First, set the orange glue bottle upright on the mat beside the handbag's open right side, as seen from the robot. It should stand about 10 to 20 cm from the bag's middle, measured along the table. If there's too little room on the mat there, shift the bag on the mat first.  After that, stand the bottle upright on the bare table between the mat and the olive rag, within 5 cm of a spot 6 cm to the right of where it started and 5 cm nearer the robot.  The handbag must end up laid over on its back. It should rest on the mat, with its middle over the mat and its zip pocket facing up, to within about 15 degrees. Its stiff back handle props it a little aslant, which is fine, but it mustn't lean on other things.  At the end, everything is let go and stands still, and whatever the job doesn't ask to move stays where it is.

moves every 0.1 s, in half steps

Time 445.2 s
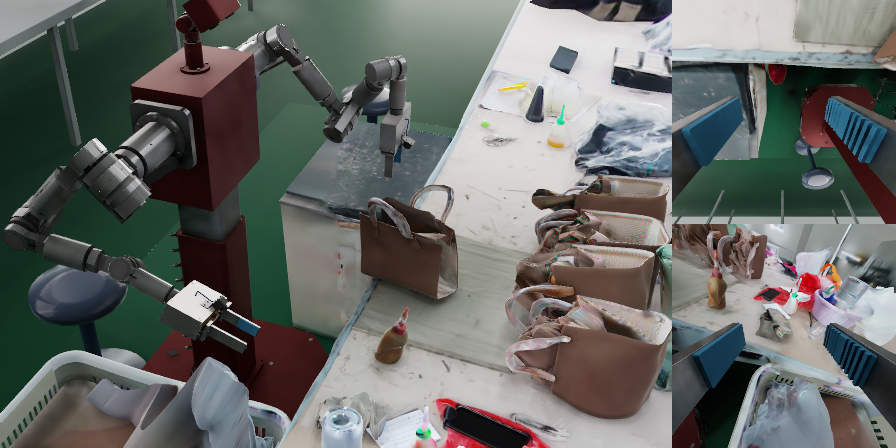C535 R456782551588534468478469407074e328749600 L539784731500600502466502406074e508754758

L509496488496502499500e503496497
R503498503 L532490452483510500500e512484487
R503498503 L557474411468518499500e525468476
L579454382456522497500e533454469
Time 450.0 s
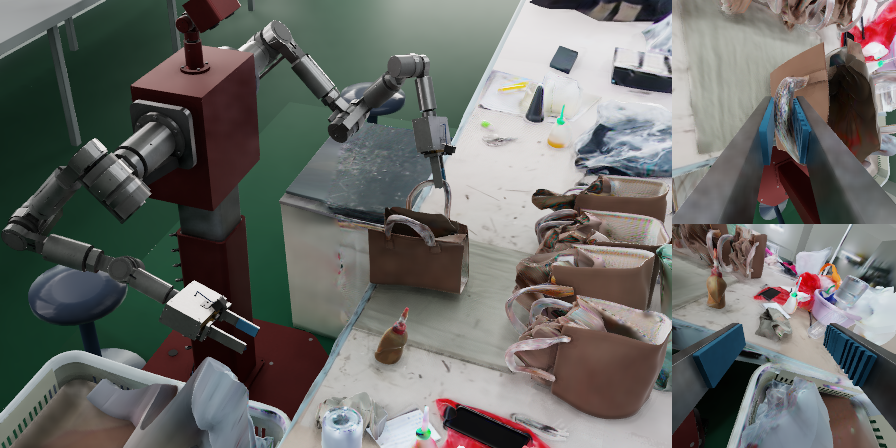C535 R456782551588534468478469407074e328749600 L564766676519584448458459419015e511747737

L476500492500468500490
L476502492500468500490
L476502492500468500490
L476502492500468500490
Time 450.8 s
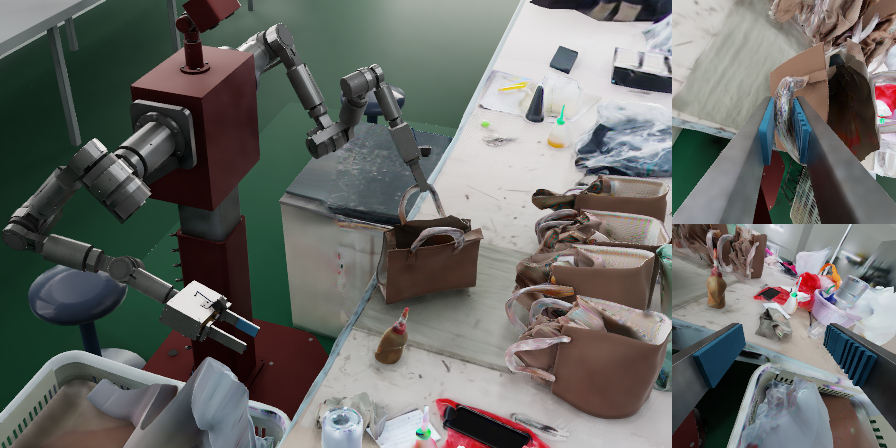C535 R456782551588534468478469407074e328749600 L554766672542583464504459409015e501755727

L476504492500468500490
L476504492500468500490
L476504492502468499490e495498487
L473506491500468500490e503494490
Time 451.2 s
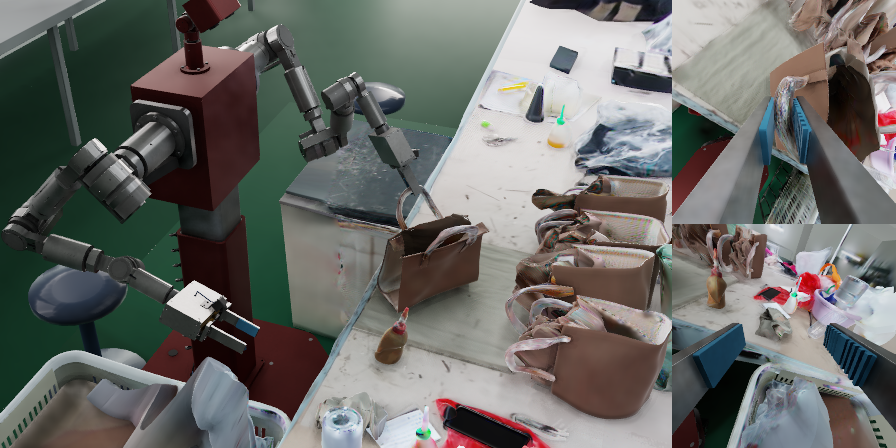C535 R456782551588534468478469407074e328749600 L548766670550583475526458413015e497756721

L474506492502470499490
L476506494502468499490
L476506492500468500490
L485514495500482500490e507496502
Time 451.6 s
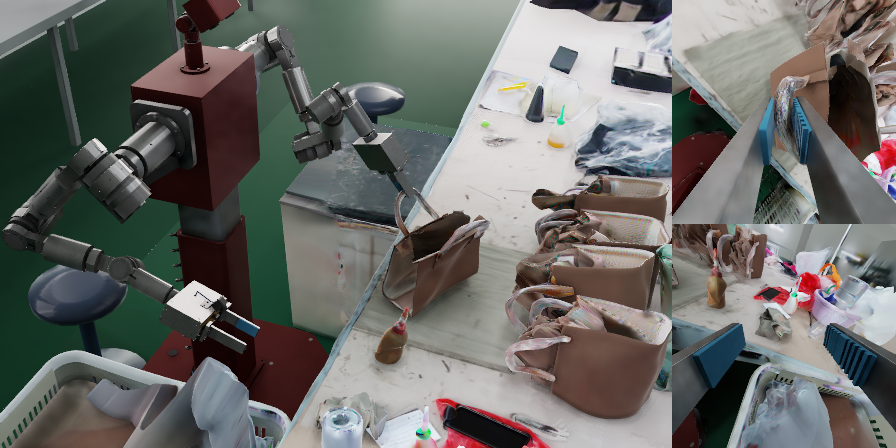C535 R456782551588534468478469407074e328749600 L543767667555582486545457422015e494755715

L496524499e520502527
L501518502
L500500500500500500490
L500500500
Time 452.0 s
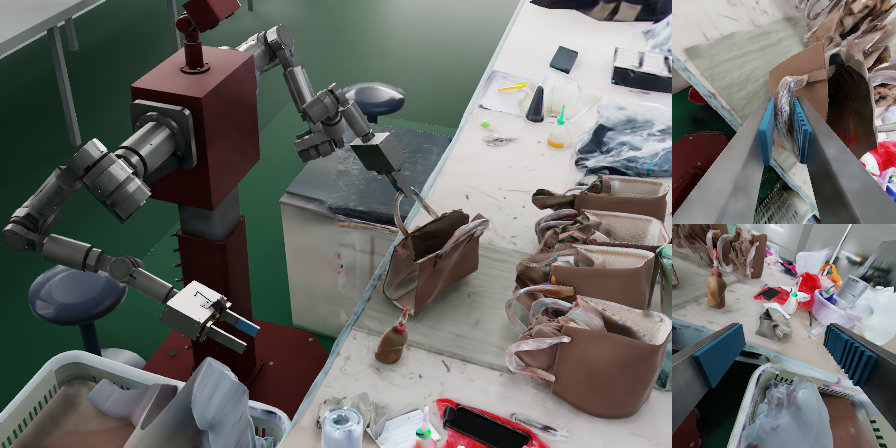C535 R456782551588534468478469407074e328749600 L543767667556582486545456422015e496754716

L502502499
L500494500
hold
hold
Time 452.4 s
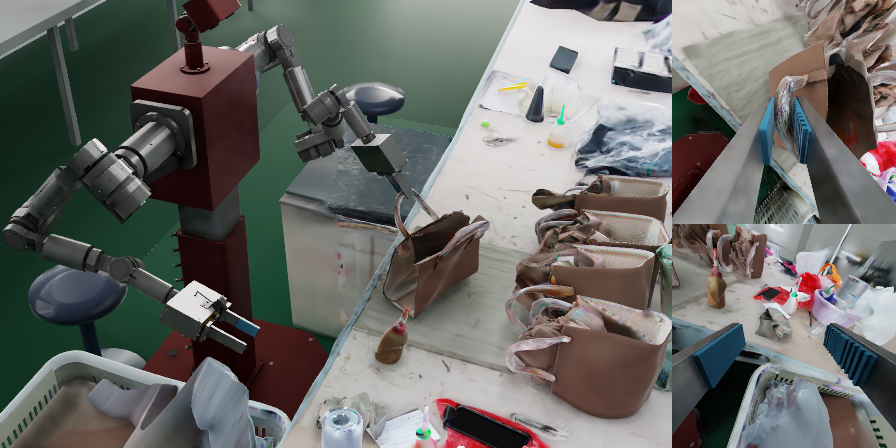C535 R456782551588534468478469407074e328749600 L543767667556582486545456422015e496755717

hold
L496504506497500499490
L493510511
L491514512497500497490
L491512512496500495490e505516530
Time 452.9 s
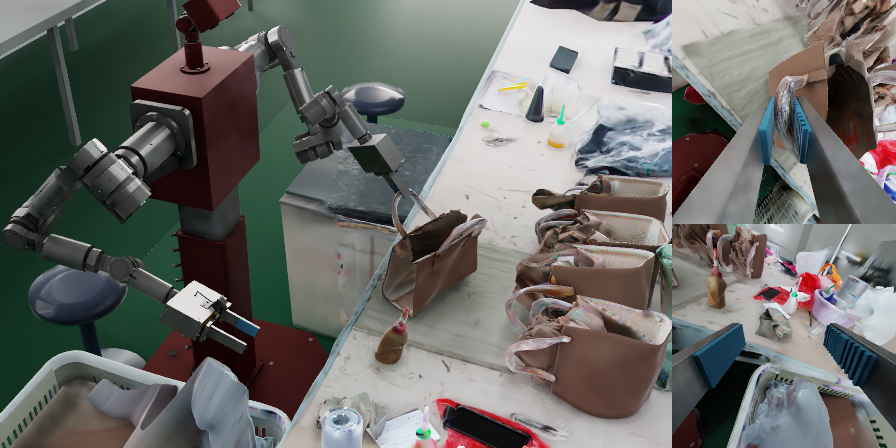C535 R456782551588534468478469407074e328749600 L541769669557580484544453423015e495757719

L491512512497500497490e506514528
L493512511497500497490
L495510508
L494508506497500499490
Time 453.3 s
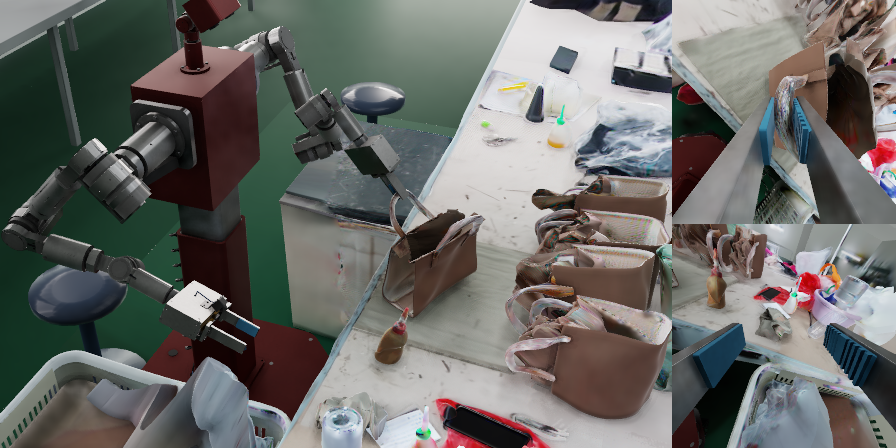C535 R456782551588534468478469407074e328749600 L540770670559578481542450425015e495760724

L497504503498500501527
L499502503500500500527
L500500500500502500513
hold
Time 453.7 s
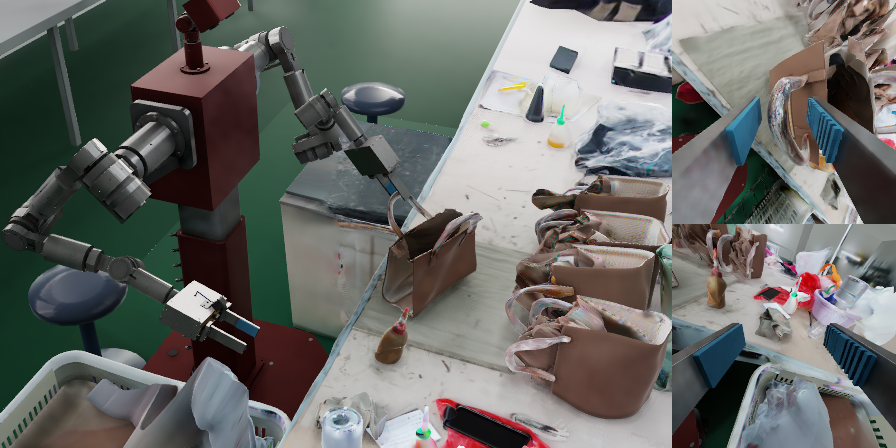C535 R456782551588534468478469407074e328749600 L540771671559579481543450425040e495761725

hold
hold
L492492503
L487482505
L485478505
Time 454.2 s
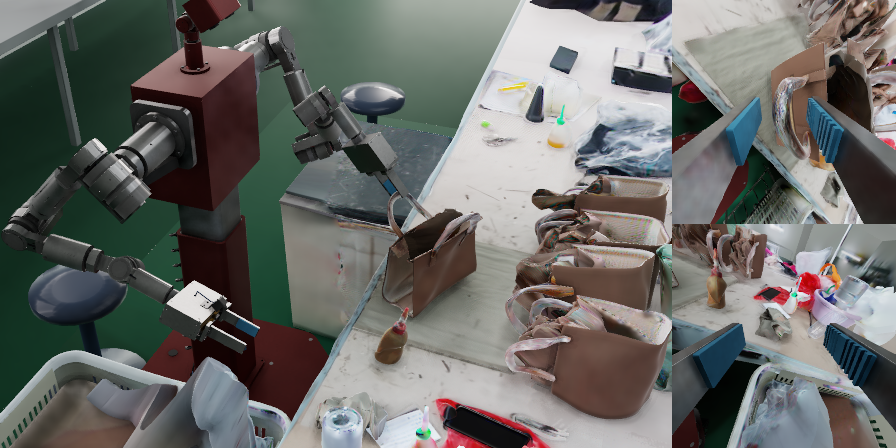C535 R456782551588534468478469407074e328749600 L538769672559579481543450425040e495760724

L485478505
L490486502
L490486502
L485480505
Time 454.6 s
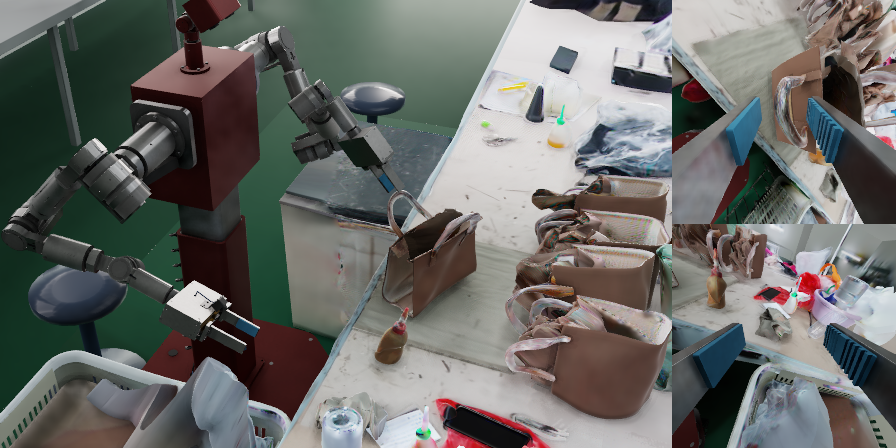C535 R456782551588534468478469407074e328749600 L535765673559579481543450425040e495758721

L482478504
L484478504
L491486503
L498496501
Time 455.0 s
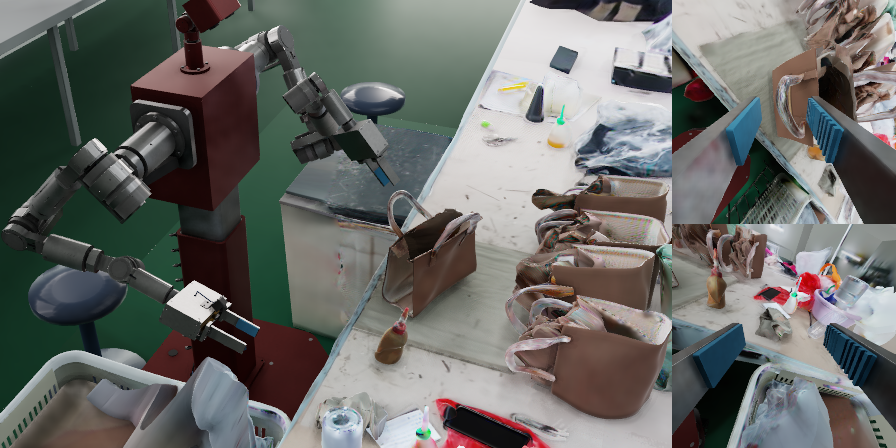C535 R456782551588534468478469407074e328749600 L533762674559579481543450425040e495757718

hold
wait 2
Le503498501
L504502501503504501500e512496509
L510502505504508501500e524490519
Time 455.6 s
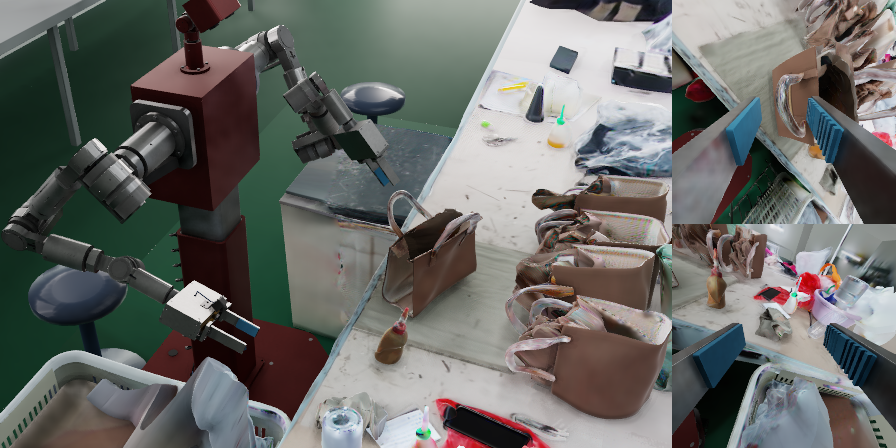C535 R456782551588534468478469407074e328749600 L533762674558579481542451423040e497756720

L515502507505512502500e534486530
L517504511506514504500e541480538
L514504516508516505500e546474545
L514500522509516507500e550468550
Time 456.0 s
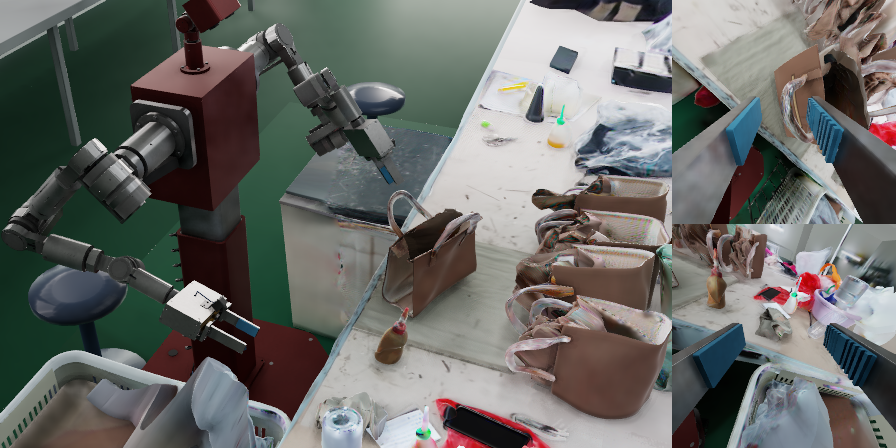C535 R456782551588534468478469407074e328749600 L536763677553582479534457416040e506751728

L514496527507514508500e549462554
L510494533508514510500e548458557
L505492537508514510500e543456559
L501490538506512511500e537454557
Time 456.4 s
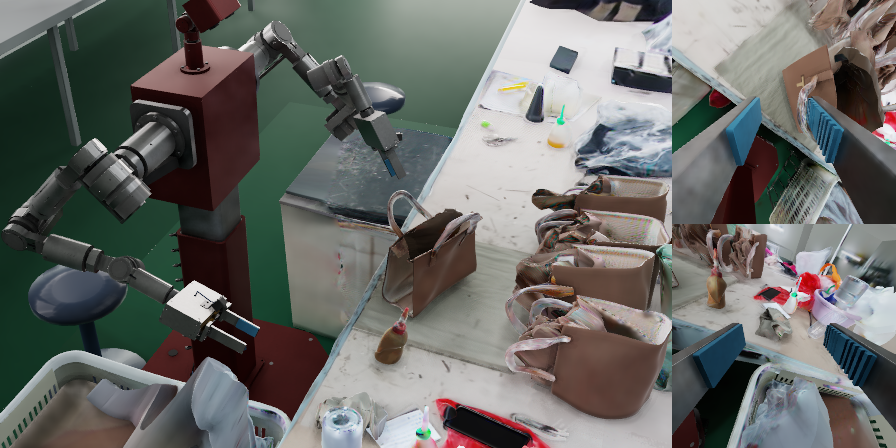C535 R456782551588534468478469407074e328749600 L538762684544587479528465411040e515742740

L498490541506508511500e532456554
L493488539506506511500e525458546
L492488531505506507500e518464538
L494492524504504505500e513474529
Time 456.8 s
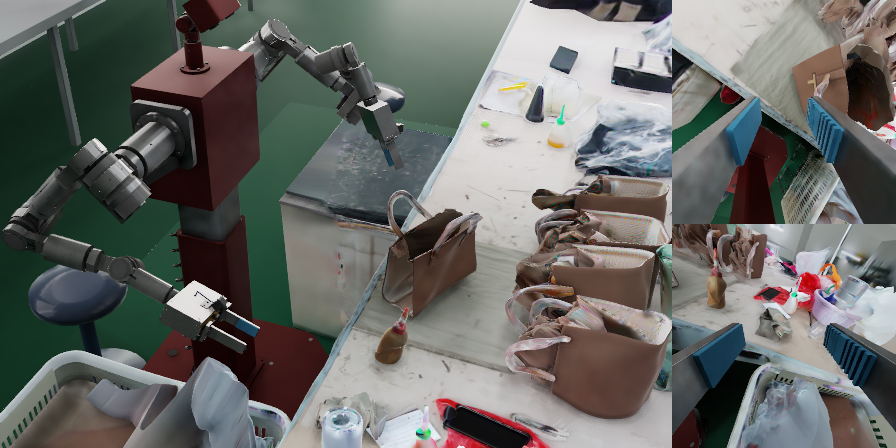C535 R456782551588534468478469407074e328749600 L537759691537591480525470408040e520735749

L497494514e506484517
L499498504e503494508
hold
hold
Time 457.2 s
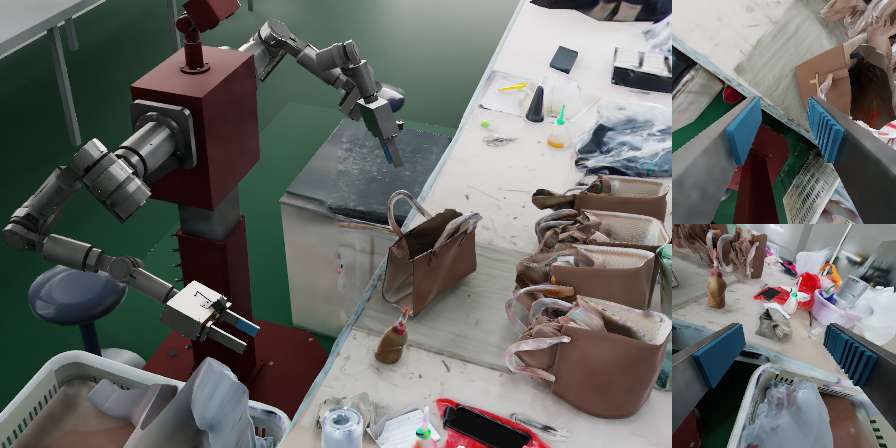C535 R456782551588534468478469407074e328749600 L537759693537591481525470408040e521732752

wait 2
L502500506503502501500e502498506
L508502523508508505500e504490516
L514502539514516510500e506484528
L515498554517520513500e507476536
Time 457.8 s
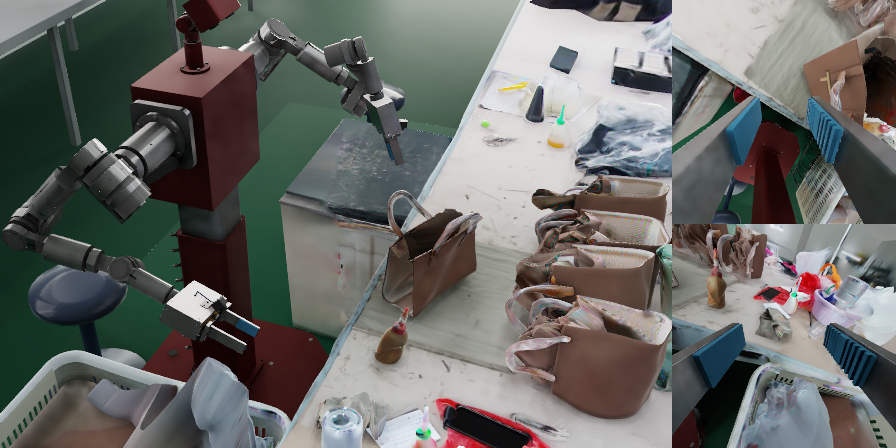C535 R456782551588534468478469407074e328749600 L539759699530594485518479404040e522730756

L513492559515522518500e506472540
L509486554511524519500e504472541
L506482545504522518500e503474537
L501484533501518515500e500480530
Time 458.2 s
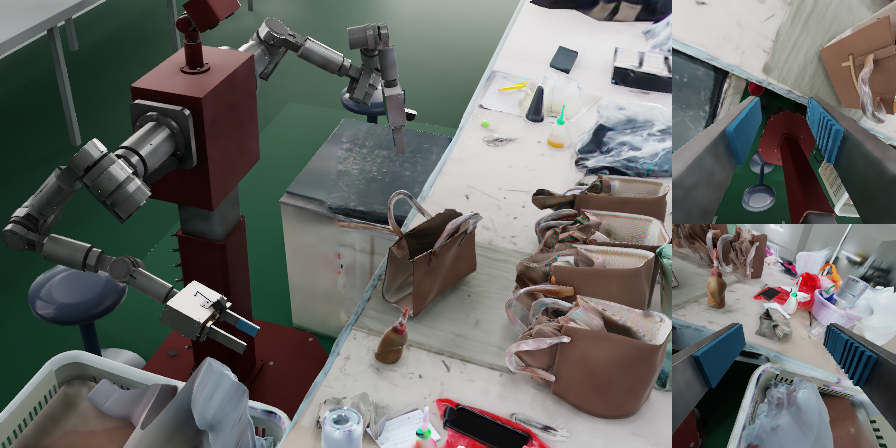C535 R456782551588534468478469407074e328749600 L540756710515598488503488401040e523725763

L500488519499510509500e500488517
L500494506e500496506
hold
hold
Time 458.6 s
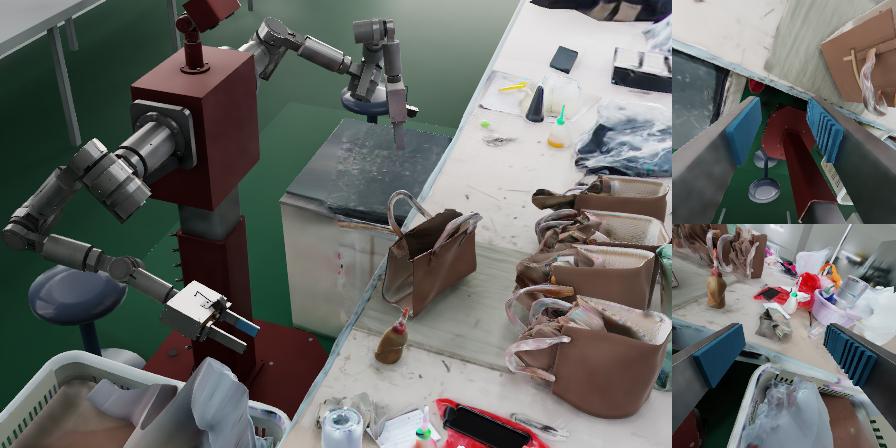C535 R456782551588534468478469407074e329749600 L540755711512599487501487401040e523723765

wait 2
R505504502502500499500e504506501
R522516509508500497500e516522496
R544532520514502497500e533544492
R567542531520502497500e551560488
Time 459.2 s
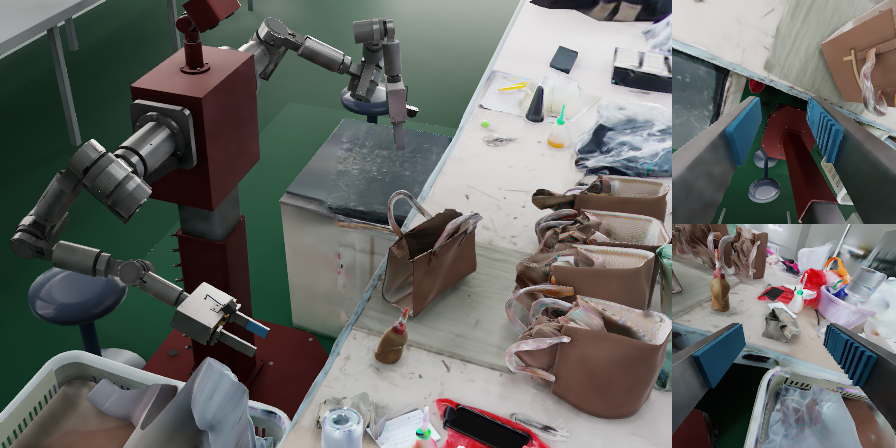C535 R463787555589535470477477405074e334755599 L540755711512599487501487401040e523723765

R587544541522498496500e570572481
R604542552524496496500e585576476
R616540562523494498500e601574472
R621534571520490501500e611566471
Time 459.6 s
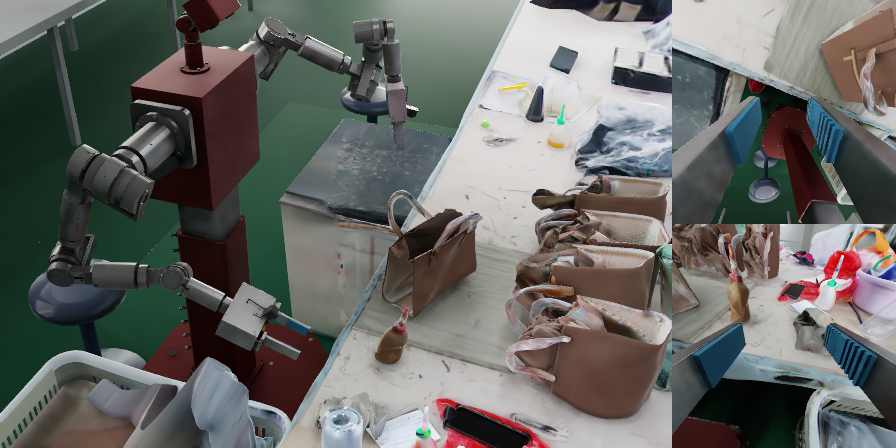C535 R485798567590539479480494402074e353771594 L540755711512599487501487401040e523723765

R621524571517488505500e616556469
R615518571513488506500e617544466
R603510561506488506500e610530469
R590500550500488506500e602518471
